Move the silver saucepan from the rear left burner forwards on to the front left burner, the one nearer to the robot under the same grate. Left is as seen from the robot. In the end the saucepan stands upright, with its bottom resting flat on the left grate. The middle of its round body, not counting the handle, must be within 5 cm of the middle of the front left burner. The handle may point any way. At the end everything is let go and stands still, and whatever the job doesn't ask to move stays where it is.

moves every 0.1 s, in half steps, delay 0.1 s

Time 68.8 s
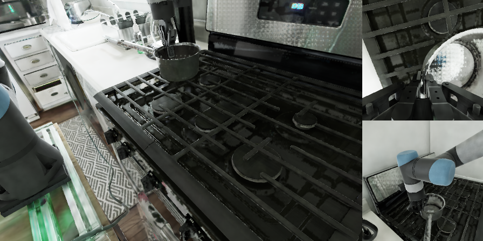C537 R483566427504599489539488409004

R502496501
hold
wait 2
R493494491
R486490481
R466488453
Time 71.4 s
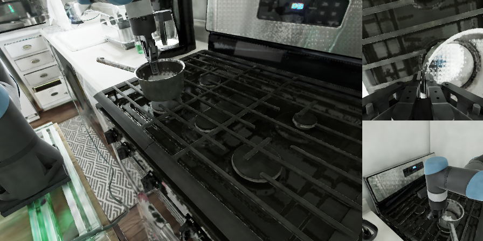C537 R469572407505599490539489409004

R500484500
R498490501
R498492499
hold
hold
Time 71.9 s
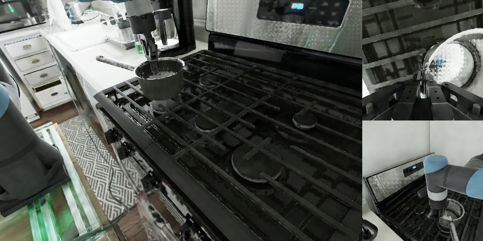C537 R469570407505599490539489409004

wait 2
R500502500
R500504500
hold
R500504500
R500506500
R500508500
R500508500
R498506501
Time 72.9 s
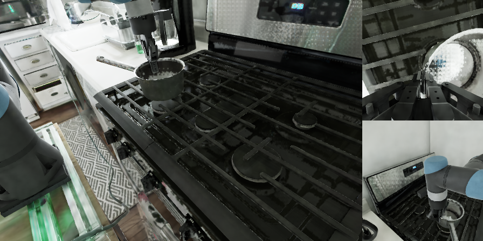C537 R469571407506599490539489409004

R498506499
R498506499
R499508498
R500508500
R500508500
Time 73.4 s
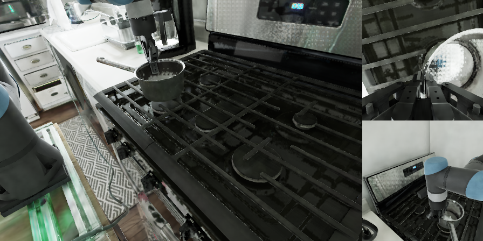C537 R469572407506599490539489409004

R498508501
R498508499
R500500500
hold
hold
